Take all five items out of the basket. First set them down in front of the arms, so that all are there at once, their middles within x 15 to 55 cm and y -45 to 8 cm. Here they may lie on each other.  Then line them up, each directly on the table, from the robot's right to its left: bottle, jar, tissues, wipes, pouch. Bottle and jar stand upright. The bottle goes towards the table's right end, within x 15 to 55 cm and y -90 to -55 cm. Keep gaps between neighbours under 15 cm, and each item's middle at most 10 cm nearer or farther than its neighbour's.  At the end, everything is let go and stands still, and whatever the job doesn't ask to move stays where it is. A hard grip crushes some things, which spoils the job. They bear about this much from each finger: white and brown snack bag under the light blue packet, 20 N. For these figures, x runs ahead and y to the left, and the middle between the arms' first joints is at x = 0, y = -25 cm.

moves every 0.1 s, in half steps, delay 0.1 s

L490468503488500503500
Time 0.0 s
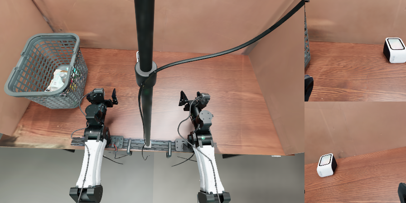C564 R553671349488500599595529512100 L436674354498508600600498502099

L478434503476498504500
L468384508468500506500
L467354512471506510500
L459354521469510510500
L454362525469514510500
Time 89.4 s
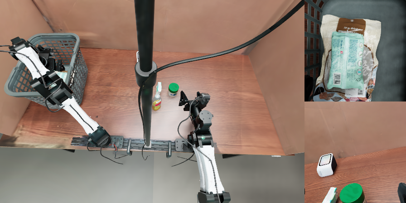C564 R553671349488500599595529512099 L354678391493592538600504508099

L485526489
L487522491
L492516495
L498508498
hold
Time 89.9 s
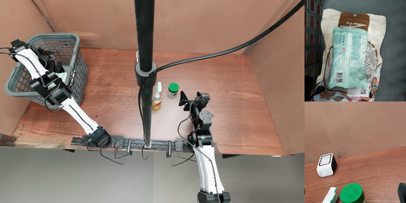C564 R553671349488500599595529512099 L352681389494593536600504508099

hold
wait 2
L492528505498502500500
L484556507496506500500
L488554503494506498500
L488566501492506499500
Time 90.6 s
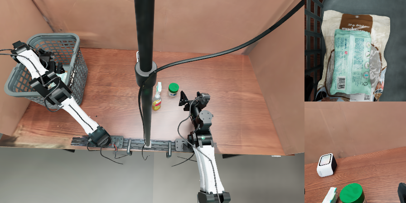C564 R553671349488500599595529512099 L351686391493593536600505506099

L482562503496506500500
L486550503496504500500
L490552499494504498500
L492544503
L494534502
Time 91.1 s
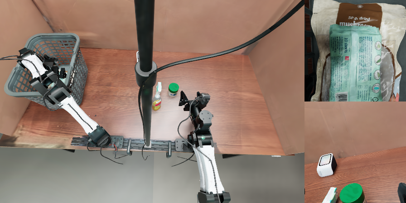C564 R553671349488500599595529512099 L348698391495594533600505503099

L498534500
L500530500
L500528500
L502520498
L500518500
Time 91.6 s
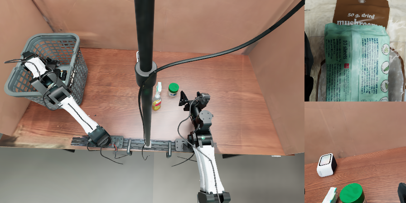C564 R553671349488500599595529512099 L347704392495594533600505502099

L500516500
L500520500
L500522500
L500522500
L502514500
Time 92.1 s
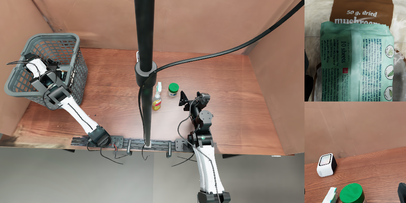C564 R553671349488500599595529512099 L347707392495594533600505502099

L502512500
L502510500
L502510498
L502510500
L502510498
L502510500
L502510498
L502508498
L502508498
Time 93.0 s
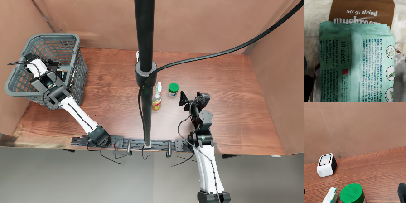C564 R553671349488500599595529512099 L347707392495594533600505502099

L502506498
L502506500
L502504498
hold
hold
L502500500500500500495
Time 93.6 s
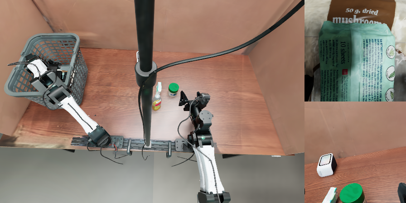C564 R553671349488500599595529512099 L347708392495594533600505502099

L502500500500500500495
L500500500500500500494
L498496500500500500494
L498496500500500502494
L496496500500500502494
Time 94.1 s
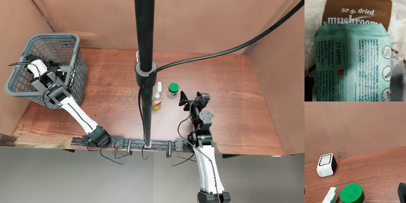C564 R553671349488500599595529512099 L348709392496594533600503502090

L496496500500500502494
L496496500500500502494
L496496500500500502494
L496496500500500502494
L496496500500500502494
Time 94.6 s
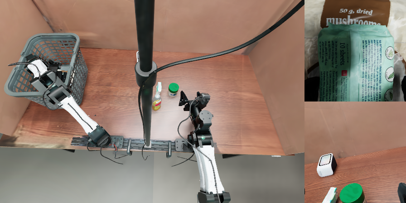C564 R553671349488500599595529512099 L348709392496594533600503502080

L496496500500500502494
L496496500500500502494
L496496500500500502494
L496496500500500502494
L496496500500500502494
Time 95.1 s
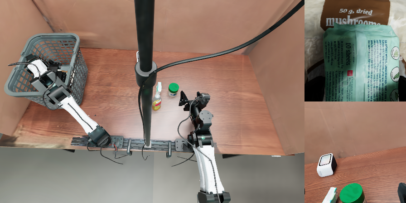C564 R553671349488500599595529512099 L348709392496594533600503502070

L498496500500500502494
L498496500500500502495
L498496500500500502507
L498496500
hold
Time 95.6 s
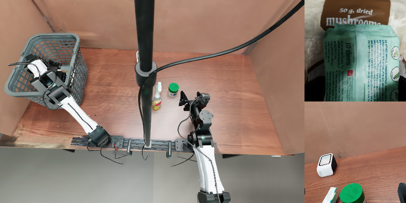C564 R553671349488500599595529512099 L348709392496594533600504502069

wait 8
L508462495
L515426491
L529382484502500504500
L537342490511500507500
L528358506519502509500
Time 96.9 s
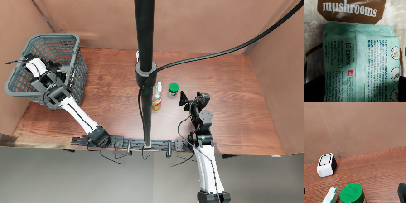C564 R553671349488500599595529512099 L350704387496597525600503503069

L533350508521502509500
L548354499518502505500
L564344494516502503500
L551368507518502505500
L551360509520502507500
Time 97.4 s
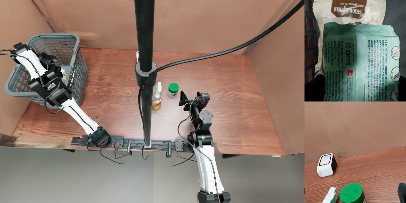C564 R553671349488500599595529512099 L355681382491596528600508502069

L564364498518500503500
L578352491518500503500
L594342492520500507500
L574378499520500507500
L582388497518498505500
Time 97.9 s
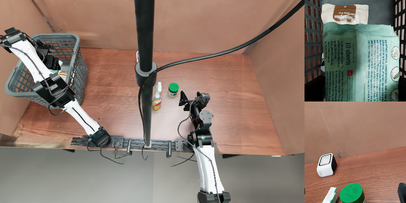C564 R553671349488500599595529512099 L366657379486593532599515501069

L588416494514498499500
L600424497514498497500
L606426497514496497500
L586448492512496495500
L584470497508494493500
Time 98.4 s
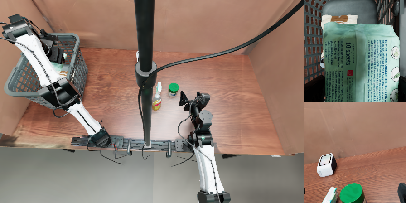C564 R553671349488500599595529512099 L379645378482592536598518501069

L590486498505494492500
L605488505505494492500
L586484502507494491500
L582490501507494491500
L584502501505492492500
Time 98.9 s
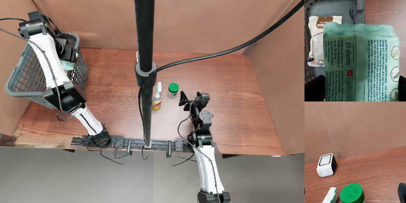C564 R553671349488500599595529512099 L394644379482592534598518501069

L598512502505494490500
L580506501505494490500
L576510499505492490500
L578518501505492490500
L594526502503494490500
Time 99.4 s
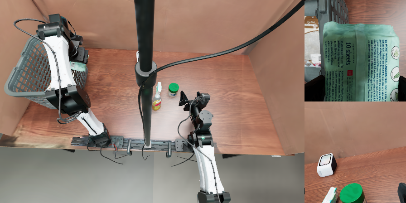C564 R553671349488500599595529512099 L407649380482593533598518501069

L574516499503494490500
L570520497505494490500
L572526499505494490500
L586536498503494488500
L570524497503494488500
